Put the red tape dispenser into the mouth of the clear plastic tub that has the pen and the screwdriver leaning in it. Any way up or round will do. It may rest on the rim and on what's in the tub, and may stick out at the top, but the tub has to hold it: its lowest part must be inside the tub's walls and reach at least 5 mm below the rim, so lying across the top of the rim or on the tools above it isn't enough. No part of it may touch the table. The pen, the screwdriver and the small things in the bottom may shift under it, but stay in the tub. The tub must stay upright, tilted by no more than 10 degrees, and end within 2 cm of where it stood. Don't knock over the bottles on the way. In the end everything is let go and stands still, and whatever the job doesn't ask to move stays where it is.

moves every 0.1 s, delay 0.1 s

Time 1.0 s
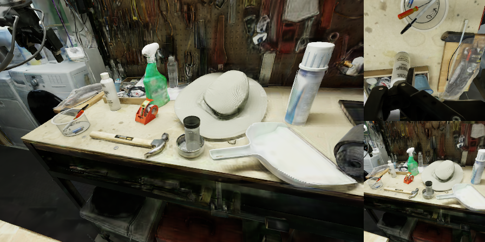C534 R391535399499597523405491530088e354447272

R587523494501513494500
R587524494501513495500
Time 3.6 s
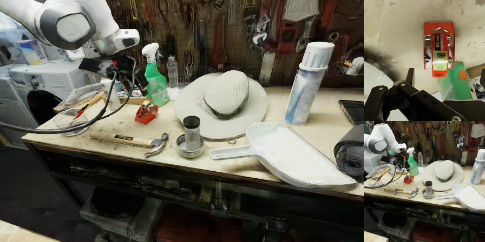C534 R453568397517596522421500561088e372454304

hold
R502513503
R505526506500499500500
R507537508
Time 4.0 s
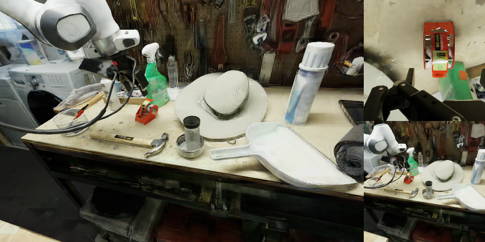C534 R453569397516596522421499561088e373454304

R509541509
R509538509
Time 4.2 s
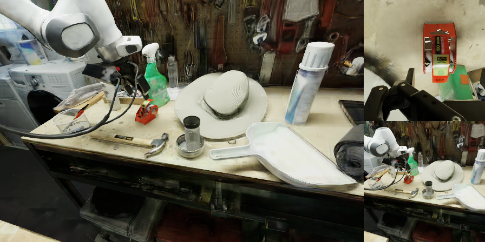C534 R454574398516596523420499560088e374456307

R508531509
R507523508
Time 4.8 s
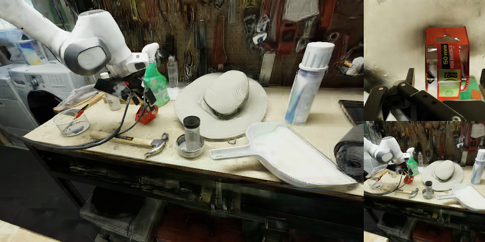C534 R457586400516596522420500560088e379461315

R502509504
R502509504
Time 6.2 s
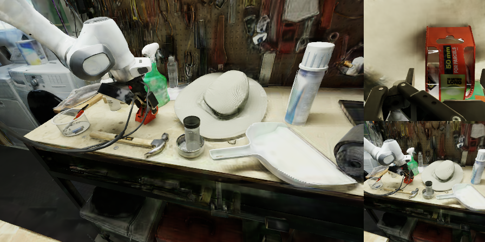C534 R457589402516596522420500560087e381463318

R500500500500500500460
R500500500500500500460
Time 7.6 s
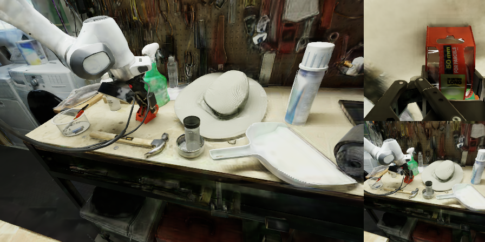C534 R458588402517596522419501559056e380462317

R460422485492510510490
R446417479489512513490
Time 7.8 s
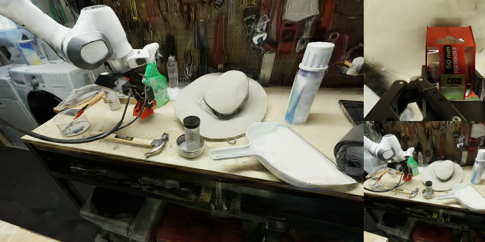C534 R456580402515597519420500560056e378460314

R428431472486515516490
R418447467485516517490
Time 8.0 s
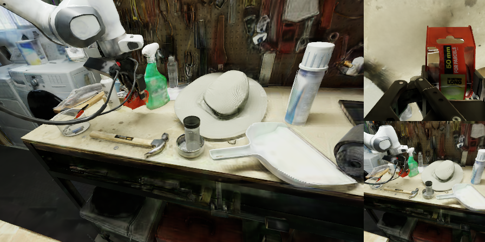C534 R448569401509599513424498564056e374456308

R411467464484517516490
R408482463483517516490
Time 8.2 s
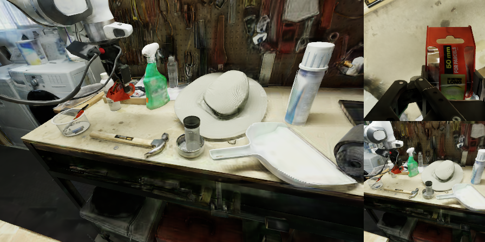C534 R436561397500600506429496570056e370453303

R413491464485515514490
R419494466487513512490
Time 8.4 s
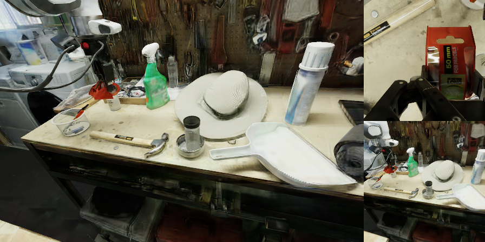C534 R421559392491599495435498576056e367451300

R433494471491511509490
R443492474494509507490
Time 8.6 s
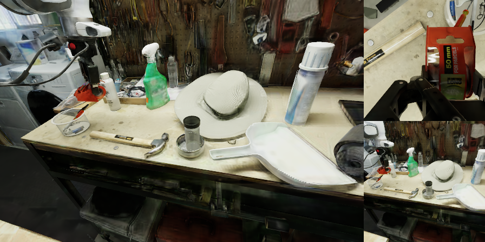C534 R413559390487599491438499578056e365450298

R458492478496507505490
R468492482497506504490
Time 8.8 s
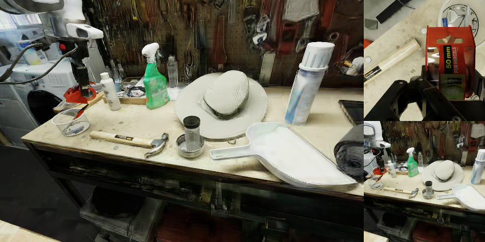C534 R406559388484598489440500580056e364450296

R478493485498505503490
R484494488499504503490
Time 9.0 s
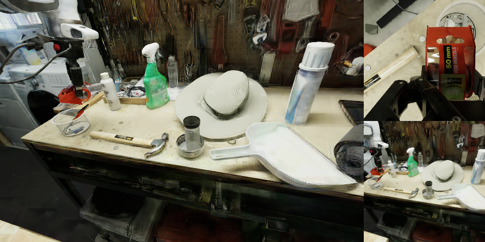C534 R403558386483598488441500581056e363449295

R487494490499503502490
R488494491500503502490
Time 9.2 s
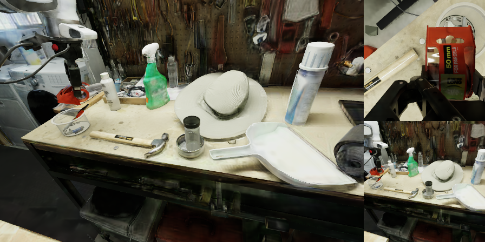C534 R403558386483598488441500581056e363449294

R488494491500503502490
R488494491500503502490
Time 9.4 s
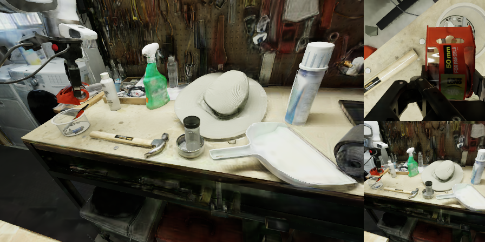C534 R402558386482598488442500581056e363449294

R489494492499503502490
R492495494
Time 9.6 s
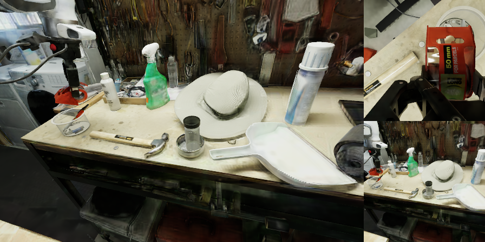C534 R401558385481597488443499582056e363449293

R496497497
hold
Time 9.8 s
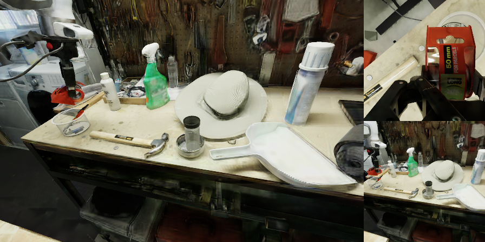C534 R399556383480597488444499583056e362448291

hold
R501502502
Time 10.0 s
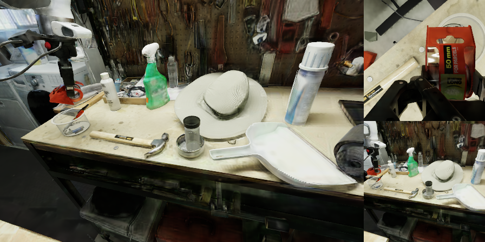C534 R399556383480597488444499583056e362448291

R501502502
R501502502
R501502502
R501502502
R501502502
R501502502
R501501502
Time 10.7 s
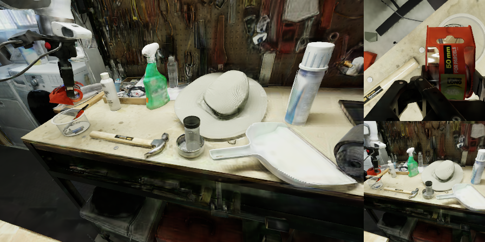C534 R399557383480597488444499583056e362448291

R502501502
R502500503
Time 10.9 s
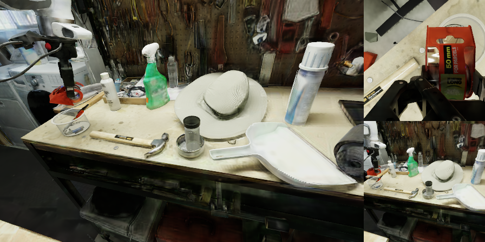C534 R399557383480597487444499583056e362448291

R502499503
R502499503
R501499502
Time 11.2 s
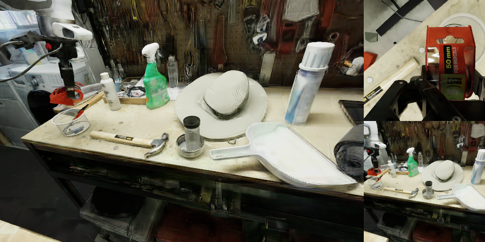C534 R399557384480597487444499583056e362448291

hold
hold
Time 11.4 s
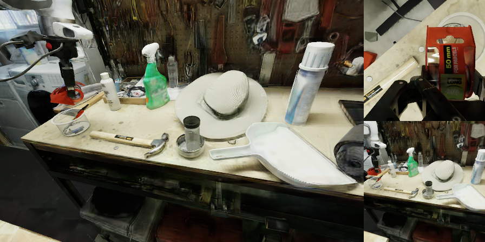C534 R400557384480597487444499583056e362449292

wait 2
R489503502
R477505504499501501490
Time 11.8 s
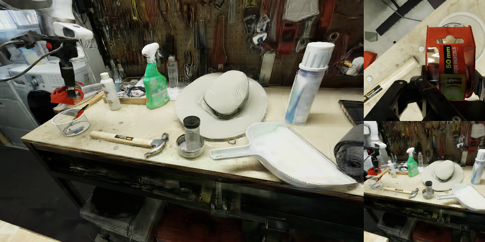C534 R399557384480597487444499583056e362449292

R466512506498502502490
R459519506497502502490
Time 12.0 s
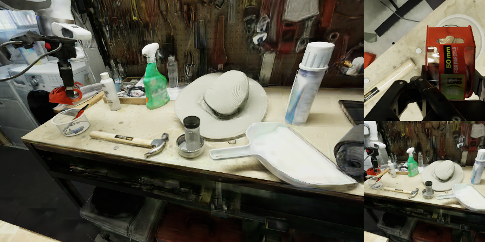C534 R396557385479597487444499583056e362449292

R462521503497502502490
R473528501
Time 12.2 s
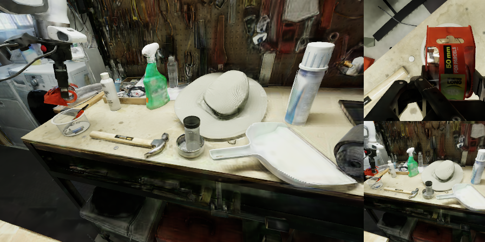C534 R390559386478596485445500583056e361449293

R485530501
R493531500
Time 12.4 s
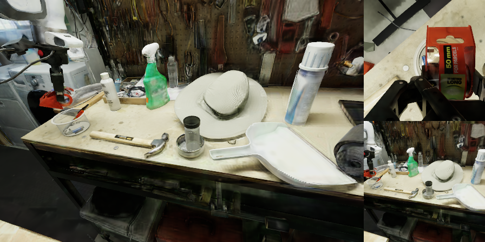C534 R385563387477596484445501583056e361449295

R496528499
R497523500
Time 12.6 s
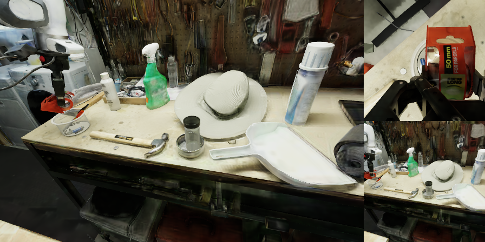C534 R384567387476596483445501584056e362450297

R497517500
R498514500
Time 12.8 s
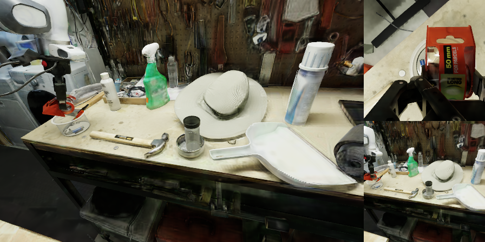C534 R384570387476596483445501584056e362450298

R498512499
R499512499
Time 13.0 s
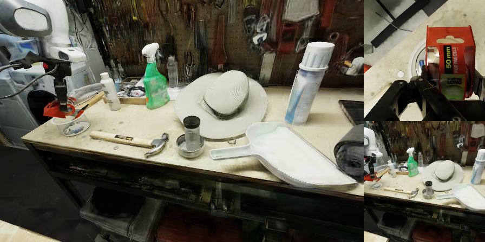C534 R383572387476596483445501584056e362450299

R499513499
R499513499
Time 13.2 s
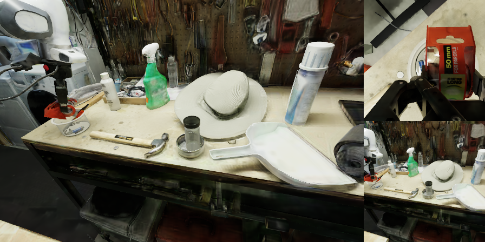C534 R383573387476596483446501584056e362450300

R500512499
R500509499
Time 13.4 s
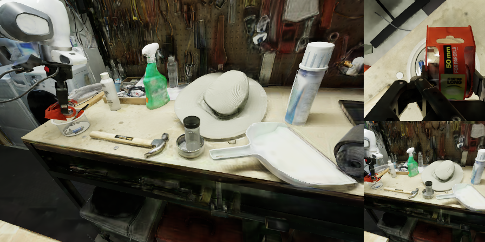C534 R383574387476596483446501584056e362451300

R500506499
R500504499
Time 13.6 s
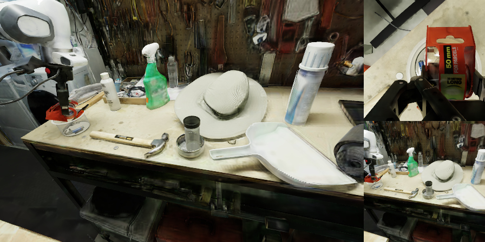C534 R383575387476596483446502584056e362451301

R500503499
R499502498
